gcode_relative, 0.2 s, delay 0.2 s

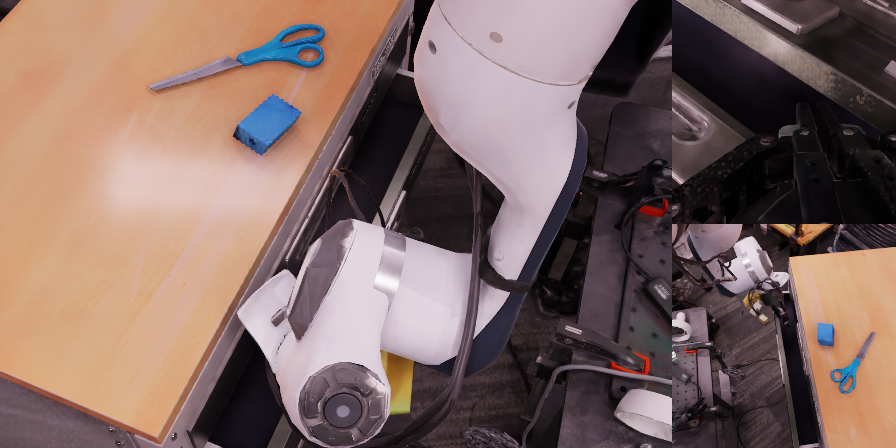R 500 190 -140, 34 -53 -78, -20 77 -61, 4. Camera 313 591 713, 19 -53 -83, -94 -34 0

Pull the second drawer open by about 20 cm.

G91 G1 X-21.2 Y1.6 Z-0.3 A-0.2 B5.7 C1.7 S18.0
